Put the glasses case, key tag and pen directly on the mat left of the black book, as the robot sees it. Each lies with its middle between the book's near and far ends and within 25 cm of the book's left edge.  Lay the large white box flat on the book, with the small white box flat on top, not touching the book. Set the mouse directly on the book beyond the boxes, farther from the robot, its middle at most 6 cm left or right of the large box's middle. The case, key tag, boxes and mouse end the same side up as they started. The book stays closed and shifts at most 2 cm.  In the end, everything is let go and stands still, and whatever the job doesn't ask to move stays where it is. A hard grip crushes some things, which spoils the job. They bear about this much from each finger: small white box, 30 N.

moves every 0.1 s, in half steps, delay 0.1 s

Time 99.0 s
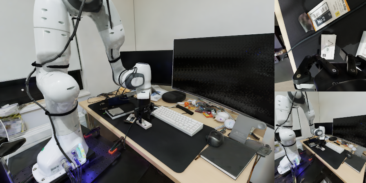C520 R505615434500600500578500562070e445459397

hold
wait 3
R490514502
R482526504500502502500
R482534504
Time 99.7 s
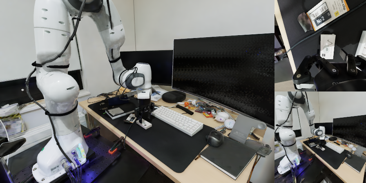C520 R505615434500600500578500563070e446460397

R486538501
R490528500
R494516499
R498506500
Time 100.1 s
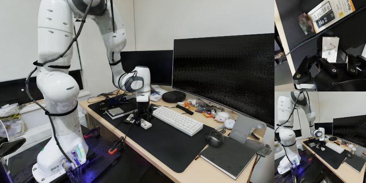C520 R503620434499600499578501563070e448461400

hold
R498498502502504500479
R498498502502504500479
R498498502502502500482
